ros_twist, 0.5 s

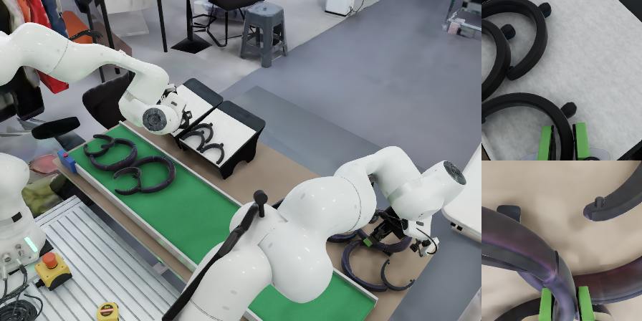R 695 -446 51, -14 35 -93, -99 0 15, 15. L 623 339 102, 60 53 -60, 77 -58 27, 14. Camera -104 -720 1051, 52 52 -67, 71 -71 0

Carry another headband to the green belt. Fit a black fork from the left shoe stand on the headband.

right_twist: {linear: {x: -0.020, y: 0.063, z: 0.154}, angular: {x: 0.02, y: -0.02, z: 0.02}}
right_gripper: {position: 0.000}
left_twist: {linear: {x: -0.037, y: -0.051, z: 0.124}, angular: {x: 0.07, y: 0.37, z: -0.32}}
left_gripper: {position: 0.000}
